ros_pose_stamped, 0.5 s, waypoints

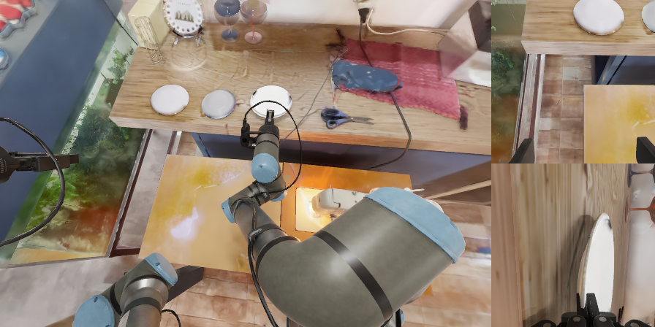R 703 -118 183, 91 -1 -41, 41 0 91, 4. L 375 374 432, 48 0 -88, 3 -100 1, 88. Camera 235 -103 843, 36 8 -93, 10 -99 -5
right_pose: {position: {x: 0.7033, y: -0.1178, z: 0.1835}, orientation: {x: 0.595, y: 0.591, z: 0.383, w: 0.387}}
right_gripper: {position: 0.0042}
left_pose: {position: {x: 0.3751, y: 0.3737, z: 0.4318}, orientation: {x: 0.968, y: 0.013, z: 0.249, w: 0.001}}
left_gripper: {position: 0.0876}

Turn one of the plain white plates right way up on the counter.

right_pose: {position: {x: 0.6641, y: -0.1188, z: 0.1966}, orientation: {x: 0.594, y: 0.589, z: 0.385, w: 0.390}}
right_gripper: {position: 0.0202}
